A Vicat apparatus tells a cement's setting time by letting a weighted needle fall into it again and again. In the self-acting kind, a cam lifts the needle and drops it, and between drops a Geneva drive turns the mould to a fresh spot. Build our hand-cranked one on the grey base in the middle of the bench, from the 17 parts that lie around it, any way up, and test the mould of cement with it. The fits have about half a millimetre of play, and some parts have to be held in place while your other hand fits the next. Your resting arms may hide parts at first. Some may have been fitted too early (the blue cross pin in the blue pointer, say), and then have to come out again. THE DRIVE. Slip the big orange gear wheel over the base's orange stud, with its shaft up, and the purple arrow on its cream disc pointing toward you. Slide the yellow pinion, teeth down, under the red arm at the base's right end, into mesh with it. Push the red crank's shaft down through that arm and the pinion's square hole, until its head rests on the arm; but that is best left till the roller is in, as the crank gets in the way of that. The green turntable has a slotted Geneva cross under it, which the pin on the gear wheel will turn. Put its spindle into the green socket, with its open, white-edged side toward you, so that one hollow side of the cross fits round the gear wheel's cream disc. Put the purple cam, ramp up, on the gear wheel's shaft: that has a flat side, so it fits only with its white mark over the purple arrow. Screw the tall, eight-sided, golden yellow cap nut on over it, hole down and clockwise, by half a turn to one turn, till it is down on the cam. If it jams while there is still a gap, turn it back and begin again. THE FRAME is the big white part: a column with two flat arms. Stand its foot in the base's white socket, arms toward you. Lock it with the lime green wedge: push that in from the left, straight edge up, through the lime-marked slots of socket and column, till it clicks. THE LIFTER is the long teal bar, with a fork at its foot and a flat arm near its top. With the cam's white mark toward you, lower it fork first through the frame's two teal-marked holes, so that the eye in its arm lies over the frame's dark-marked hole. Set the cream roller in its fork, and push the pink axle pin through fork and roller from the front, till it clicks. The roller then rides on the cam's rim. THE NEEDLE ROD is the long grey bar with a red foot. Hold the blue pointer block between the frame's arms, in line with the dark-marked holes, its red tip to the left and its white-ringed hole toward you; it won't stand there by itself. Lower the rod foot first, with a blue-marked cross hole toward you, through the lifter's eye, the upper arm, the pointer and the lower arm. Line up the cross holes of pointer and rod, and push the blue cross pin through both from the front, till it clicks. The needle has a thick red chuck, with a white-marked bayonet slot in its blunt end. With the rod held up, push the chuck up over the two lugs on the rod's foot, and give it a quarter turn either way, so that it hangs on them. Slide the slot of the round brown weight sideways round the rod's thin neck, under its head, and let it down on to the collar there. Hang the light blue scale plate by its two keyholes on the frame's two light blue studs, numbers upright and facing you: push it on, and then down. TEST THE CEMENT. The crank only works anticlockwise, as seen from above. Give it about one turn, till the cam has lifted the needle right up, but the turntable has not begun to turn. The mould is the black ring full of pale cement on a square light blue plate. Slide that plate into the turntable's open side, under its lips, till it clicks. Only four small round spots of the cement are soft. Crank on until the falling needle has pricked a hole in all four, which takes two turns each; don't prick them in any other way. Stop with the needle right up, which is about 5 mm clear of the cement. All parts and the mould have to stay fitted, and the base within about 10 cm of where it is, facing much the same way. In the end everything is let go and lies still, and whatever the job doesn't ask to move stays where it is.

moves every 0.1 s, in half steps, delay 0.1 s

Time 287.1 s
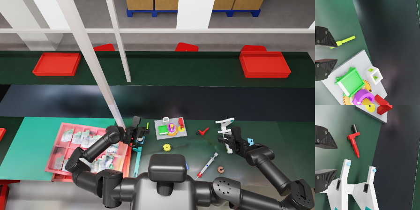C558 R607803366478577559596505529042e633713252 L470805383532581549590491457024e383752299

R552542491486520495500 L505476486516518493500
R548540491488520495500 L505480484514518493500
R546536493490518495500 L505480484514518493500
R546538491490518495500 L505480486514518493500
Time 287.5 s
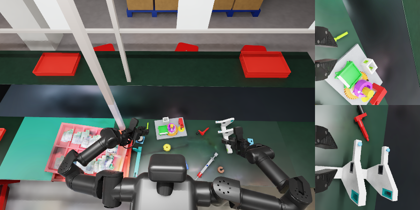C558 R618812364490583554599503514042e634713256 L470800381544573553582492443024e377746293

R542534494490516495500 L505482486510514493500
R528524494492510496500 L503488488506510496500
R512512499 L503484488512514495500
R502504500 L505478488516518493500
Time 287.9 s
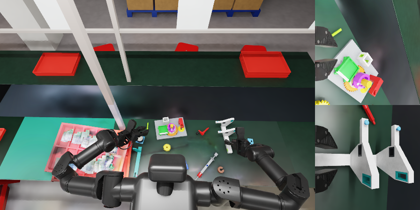C558 R625817362498587550600500504042e634714259 L470796379550567554577493436024e374741289

L505482484512518493500
L503492488506510496500
L502494492504506496500
L503490490506510496500
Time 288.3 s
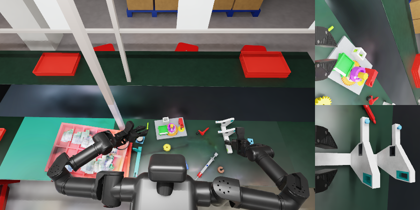C558 R625817362498587550600500504042e634714259 L471792377559560554569497428024e371735286

L501490490508510496500
L501490490508510496500
L501494488506510496500
L502498492504508498500
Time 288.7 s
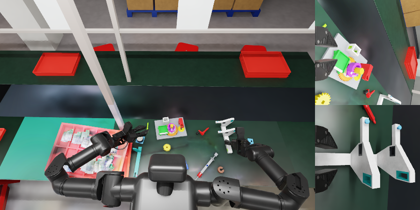C558 R625817362498587550600500504042e634714259 L471789376565554553564499423024e370731284

L502504494
L502504496
L502504496
L502504496
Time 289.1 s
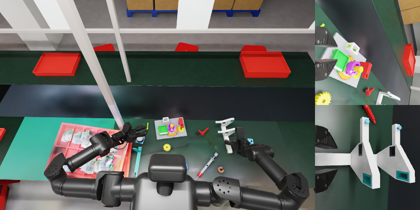C558 R625817362498587550600500504042e634714259 L471788376567553552562500421024e369730284

L502502496
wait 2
R500506506
R501510512
R499522524
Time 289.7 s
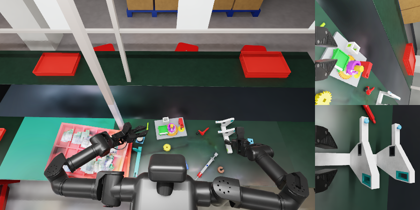C558 R625818363498587550600500504042e634714261 L471789376567553552562500421024e369730284

R500530532
R498534530
R499532524
R499530518
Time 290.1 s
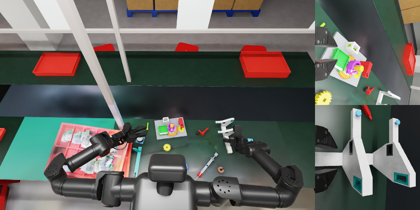C558 R625823369498587550600500504042e634716267 L471789375567553552562500421024e369730284

R499528514
R500518506
R500506500
R500500500500500502460
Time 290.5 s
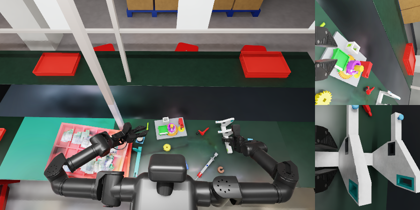C558 R625828372498587550600500504042e634718273 L471789375567553552562500421024e369730284

R500500500500500502460
R502500500502500500467
R500500500502500500470
R500500500500500500470
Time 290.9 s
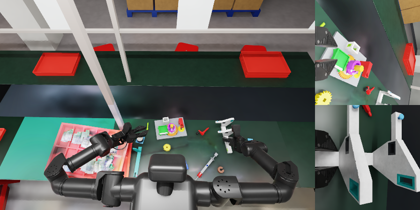C558 R625828372498587550600500504030e634718273 L471789375567553552562500421024e369730284

R500500500500500500470
R500494500
R500488500
R502472500
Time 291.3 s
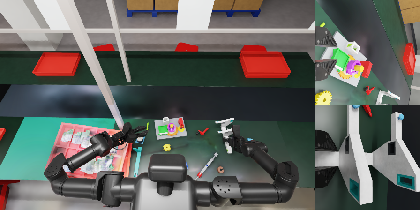C558 R625828371498587549600500504030e634717272 L471789375567553552562500421024e369730284

R502458506
R501442514
R499436514
R501456514
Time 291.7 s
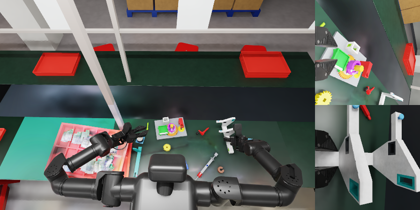C558 R625821370498588548600500504030e634716269 L471789375567553552562500421024e369730284

R503478512
R500492506
R500492508
R500492508
R500492508
R500494506
